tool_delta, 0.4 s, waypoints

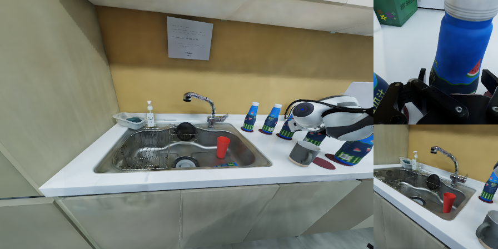R 811 276 548, 84 46 29, 33 0 -94, 88. Camera 379, 2 43 90, 100 -5 0

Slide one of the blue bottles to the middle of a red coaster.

R502523437494503502501
